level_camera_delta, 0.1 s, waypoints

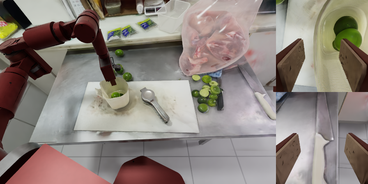R 554 492 301, -4 77 64, 100 0 6, 49. L -167 497 397, 3 99 -10, 28 -10 -96, 36. Base. Head 25 58. Camera 611, -7 84 54, 100 9 0

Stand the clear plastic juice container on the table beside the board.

R500499500500500499499 L501507500501501499464 B500500500 E499499
